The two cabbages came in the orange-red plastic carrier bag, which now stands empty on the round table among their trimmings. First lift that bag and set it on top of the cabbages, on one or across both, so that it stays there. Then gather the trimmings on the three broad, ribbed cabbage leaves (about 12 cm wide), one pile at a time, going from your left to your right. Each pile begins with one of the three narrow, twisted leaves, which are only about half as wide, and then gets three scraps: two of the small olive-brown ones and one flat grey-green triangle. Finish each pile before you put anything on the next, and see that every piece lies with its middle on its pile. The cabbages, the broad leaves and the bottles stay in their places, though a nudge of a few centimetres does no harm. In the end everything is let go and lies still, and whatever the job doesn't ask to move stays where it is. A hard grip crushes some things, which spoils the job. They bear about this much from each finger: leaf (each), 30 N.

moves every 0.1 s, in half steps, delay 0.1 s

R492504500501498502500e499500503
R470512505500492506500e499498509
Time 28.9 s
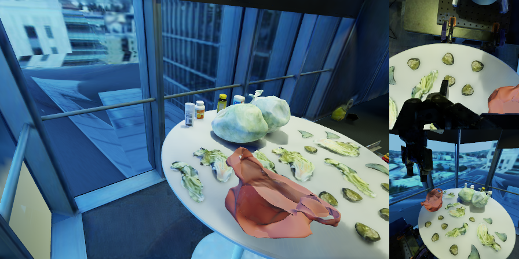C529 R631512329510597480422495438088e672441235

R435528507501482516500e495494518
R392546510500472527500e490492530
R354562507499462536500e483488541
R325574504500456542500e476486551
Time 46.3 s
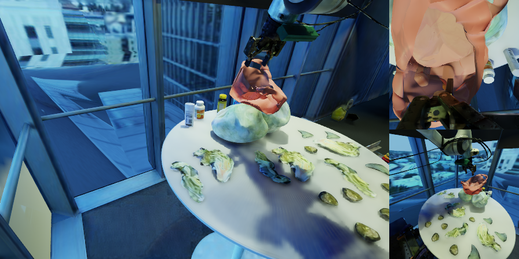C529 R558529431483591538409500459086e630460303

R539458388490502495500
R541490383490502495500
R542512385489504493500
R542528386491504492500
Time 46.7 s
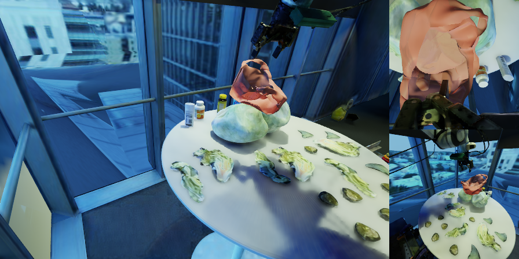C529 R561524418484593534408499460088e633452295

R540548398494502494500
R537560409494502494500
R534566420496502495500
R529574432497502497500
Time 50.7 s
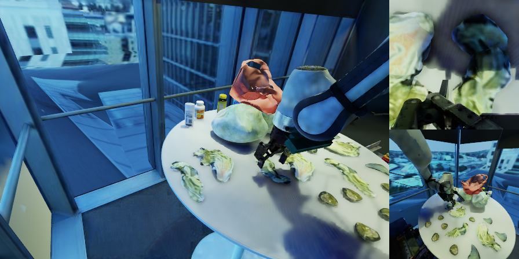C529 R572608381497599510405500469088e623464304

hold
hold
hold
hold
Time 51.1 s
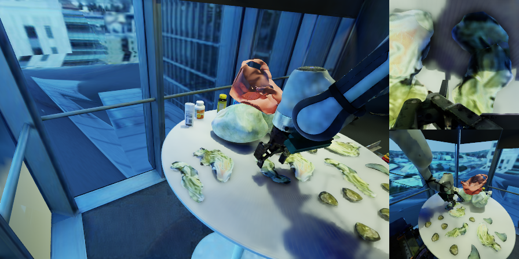C529 R572608381497599510405500469088e623465305

hold
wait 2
R501506502
R499512504
R499514504
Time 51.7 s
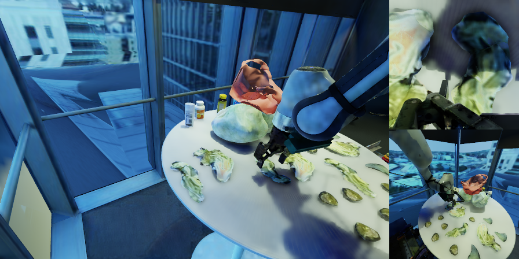C529 R572608381497599510405500469088e623465305

R500518506
R500520506
R498522507
R497518505
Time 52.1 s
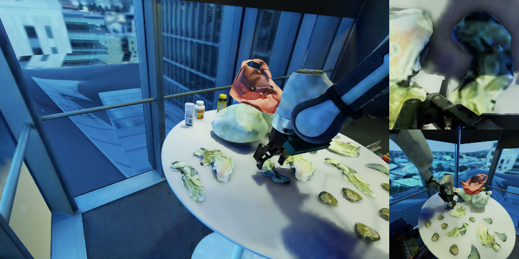C529 R572610381497599510405500469088e622466306

R497518505
R499516504
R499512504
R499508504
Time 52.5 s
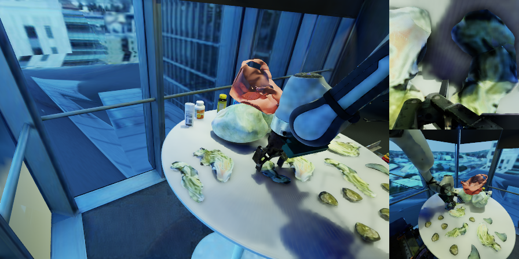C529 R572613381497599510405500469088e622467307

R499504504
hold
hold
hold
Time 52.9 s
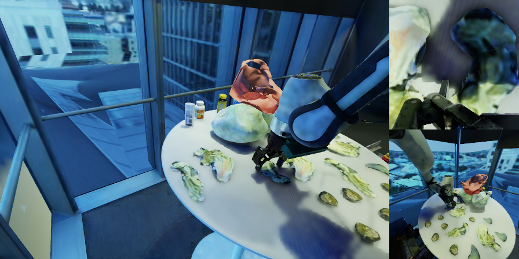C529 R572613382497599510405500469088e622468307

hold
R502500499500500500492
R502500499500500500492
R502498499500500500495
R503502495
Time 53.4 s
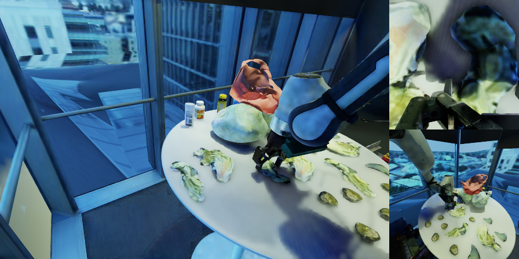C529 R572613382496599510405500469080e622468307

R503502495
R503502495
R503492491
R507482487
R505468482499508498500
R506452477499516498500
R499440475499530498500
R494430473499544498500
R486430475499552496500
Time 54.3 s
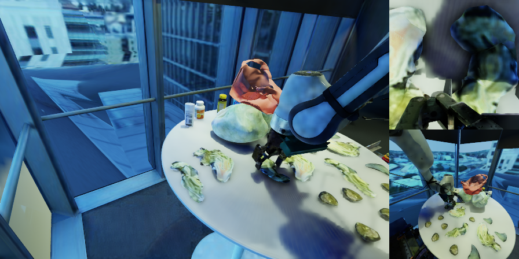C529 R570609382496599510402499478081e621466305

R479434479499556496500
R472446485499556496500
R467454495499558496500
R461464504499558496500
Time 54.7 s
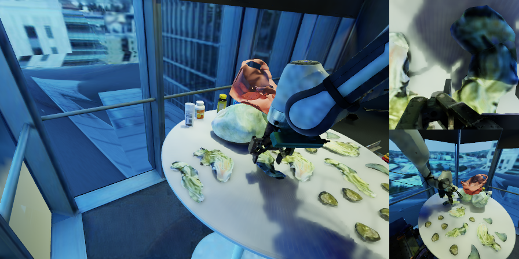C529 R566603380499599510400498503081e619464300

R459470510499558496500
R455478516501558496500
R454486520501558496500
R452492521501558496500
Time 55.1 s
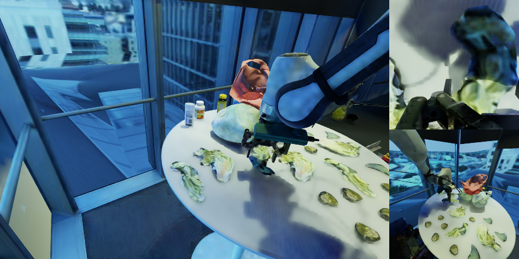C529 R560600380501600510404498529081e615465298

R451496524501558496500
R449496524501560496500
R449494526501560496500
R449494526501560496500
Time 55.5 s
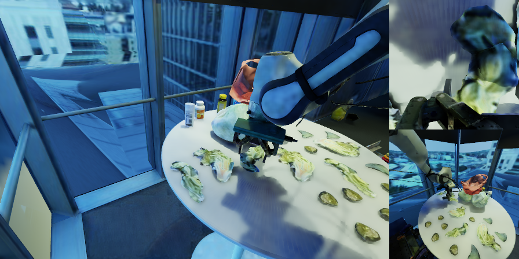C529 R553600382504600508415499553081e610470298

R448492527501558496500
R448492527501558496500
R447492525500558494500
R447492525500558494500
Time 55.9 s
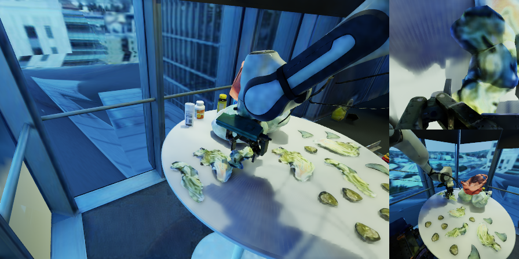C529 R546601385506600506432499574081e605476299

R448492527501558496500
R446494527503560495500
R446496527503560495500
R448498527503558495500
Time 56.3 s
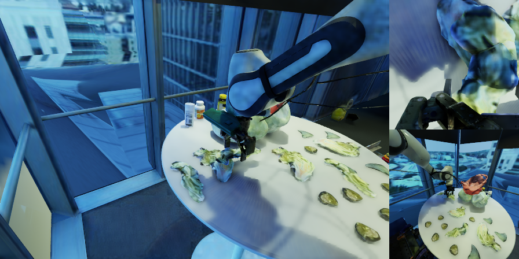C529 R539601387507600503454500589081e601483300

R449500526503552495500
R459498523503544495500
R467500521503534495500
R474500518503526495500
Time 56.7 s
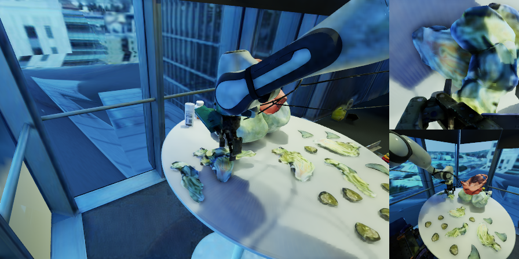C529 R533603389508600502473501596081e598490302

R478500517503522495500
R480500517503520495500
R481496514501518496500
R487498512501516496500
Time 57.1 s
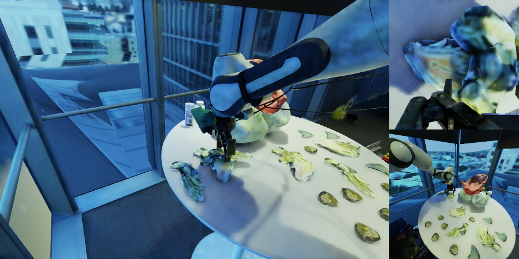C529 R531605390509600501479501598081e597495303

R491498513501512497500
R495494512503510497500
R497490511501510497500
R497486511501510497500
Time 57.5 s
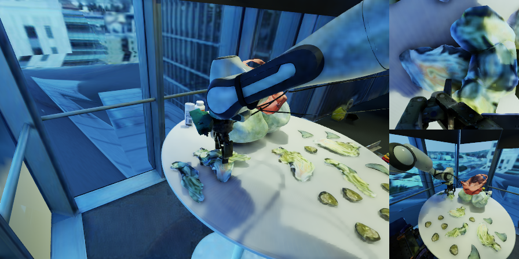C529 R530607390509600501481501598081e597498304

R497484511501508497500
R499484511501508497500
R499484509501508497500
R499486509501508497500
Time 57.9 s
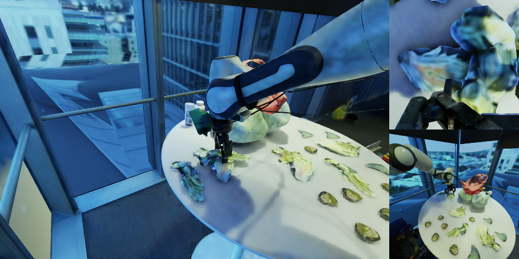C529 R530606390510600501482501598081e597498304

R499490504
R501496504
R501502502
hold
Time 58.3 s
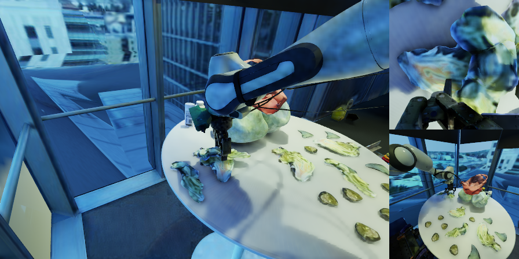C529 R529604391510599501485501599081e597499304

hold
hold
hold
hold
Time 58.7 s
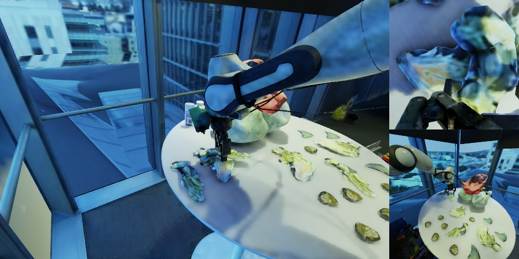C529 R529605391510599501485501599081e596499304

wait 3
R502504506
R504510511
R503512510
R502514508
R499512504
R497510503
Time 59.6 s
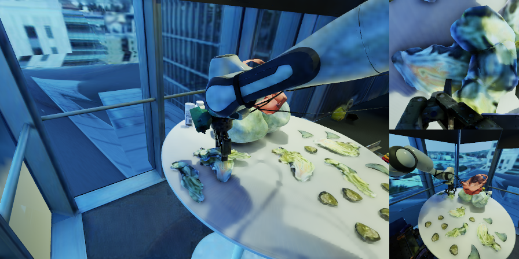C529 R530606392511599501485500599081e597500305

R496506501500498500508
R496502501500498500508
R498500501500498500506
hold
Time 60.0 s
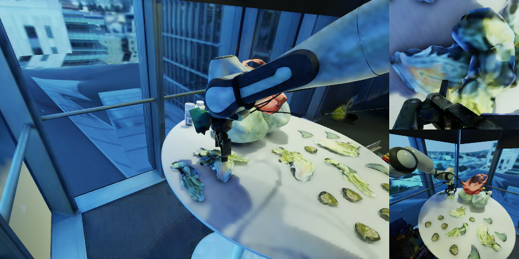C529 R530606393510599501485500599088e597501305

R500492500
R500484500
R508466491500498500487
R517448482500498500487
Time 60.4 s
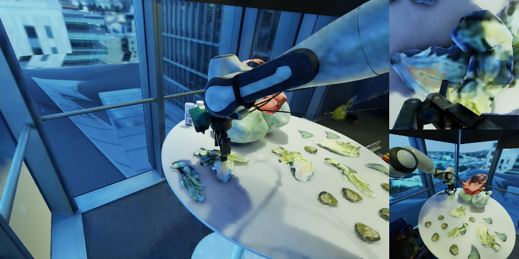C529 R529605393510599502485500599086e597500305

R542448460499494498490
R565452438497488499500
R578462426497482499500
R589474416500472500500
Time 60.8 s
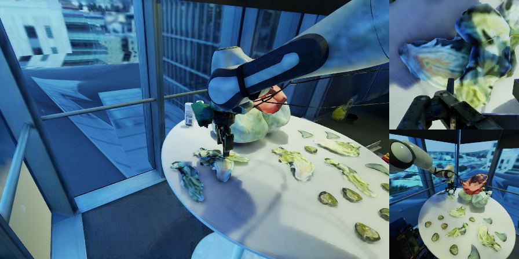C529 R533600390510600501483500599075e598492302

R597482407500466500500
R599488407500462500500
R602490402499460503500
R601488400499458503500
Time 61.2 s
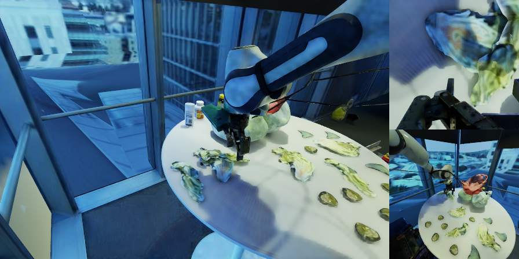C529 R543599383510599503469500595075e601478296

R597488401499458503500
R596486397497458505500
R593486394497456505500
R590486397497458505500
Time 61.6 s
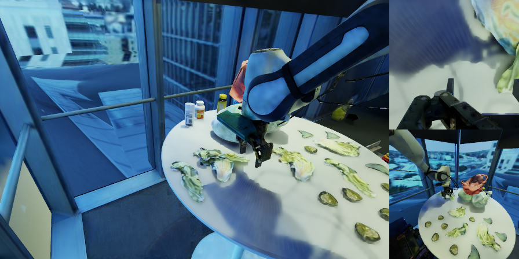C529 R554599374509600504453501588075e607468292

R590486397497456505500
R590486397497456505500
R587486402498458507500
R589486401498456507500
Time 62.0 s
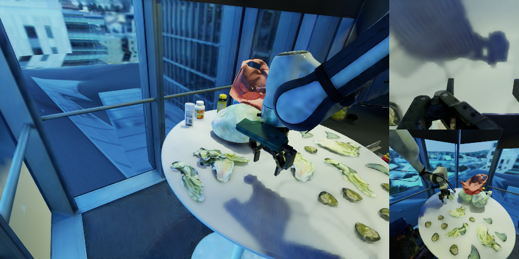C529 R565599365507600504438502579075e613459288

R593486400498456507500
R590486405500458506500
R591486403499456504500
R591486401499456504500
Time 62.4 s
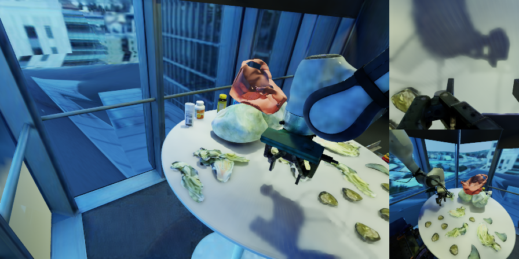C529 R576599356506600503426502567075e620453284

R586486405498456507500
R588484404498456507500
R589484403498456507500
R586484406500458506500
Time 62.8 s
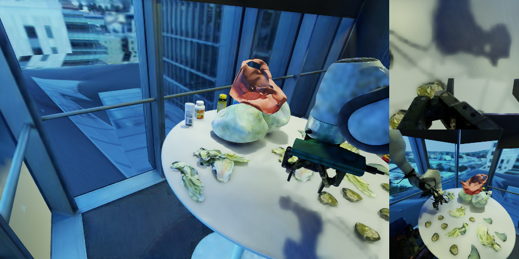C529 R586599347504600502415502552075e628448281

R588484404500456506500
R588486404500454506500
R584486407500456506500
R586490406500454506500
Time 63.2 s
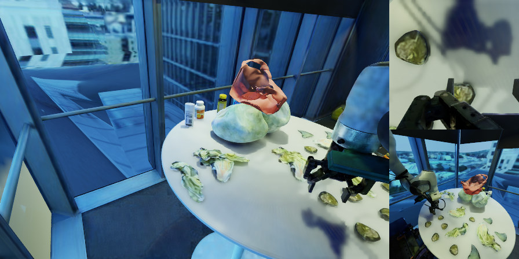C529 R597599337503600501407502536075e635444277

R586494406499454504500
R577498411499458504500
R568506421502458506500
R556512430502458506500
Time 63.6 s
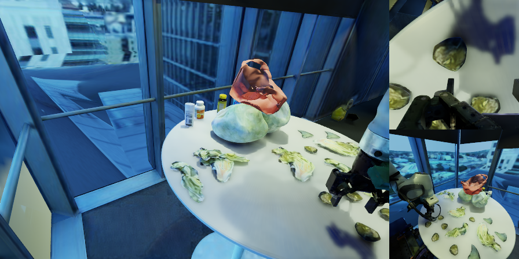C529 R607600329503600500402503519075e641441274

R548516439502460506500
R538514446499468504500
R528516456499474504500
R522516464501478504500
